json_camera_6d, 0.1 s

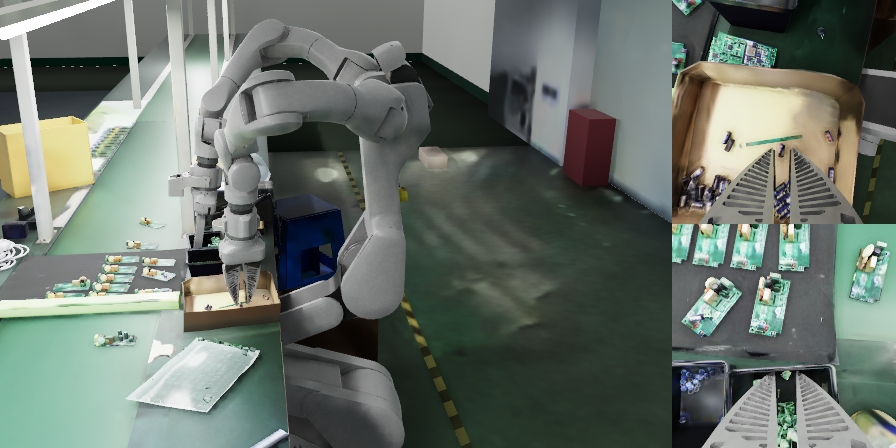R -383 68 2064, -16 94 31, -19 -33 92, 22. L -224 176 1774, -5 88 47, 94 -12 33, 19. Base. Camera 802, 0 -94 -34
{"right": {"position": [-0.383, 0.068, 2.064], "rotation": [-0.969, -0.085, -0.233, -0.193, -0.332, 0.923], "gripper": 0.022}, "left": {"position": [-0.224, 0.176, 1.774], "rotation": [-0.345, -0.462, 0.817, 0.937, -0.119, 0.329], "gripper": 0.019}, "base": [0.000, 0.000, 0.000]}

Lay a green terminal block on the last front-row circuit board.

{"right": {"position": [-0.383, 0.073, 2.066], "rotation": [-0.969, -0.085, -0.232, -0.192, -0.332, 0.924], "gripper": 0.023}, "left": {"position": [-0.223, 0.180, 1.777], "rotation": [-0.345, -0.462, 0.817, 0.937, -0.119, 0.329], "gripper": 0.021}, "base": [0.000, 0.000, 0.000]}
